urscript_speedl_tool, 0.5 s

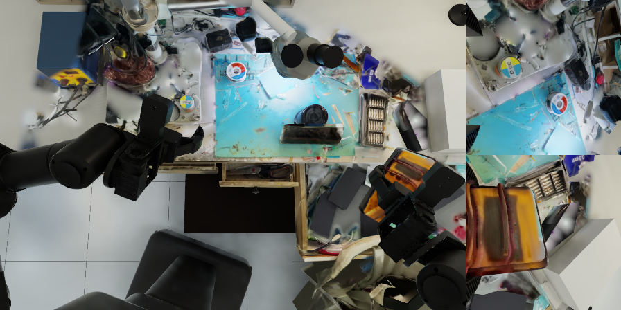R 413 734 56, 38 78 50, 83 -5 -55, 88. L -111 725 196, 25 75 61, 93 -1 -38, 94. Camera 849, 2 99 15, 100 -2 0

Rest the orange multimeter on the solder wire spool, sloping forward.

speedl(in_tool([-0.034, -0.227, -0.041, 0.17, -0.03, -0.21]), a=5) # right
rq_move(126) # right
speedl(in_tool([0.000, 0.000, 0.000, 0.00, 0.00, 0.00]), a=5) # left
rq_move(0) # left
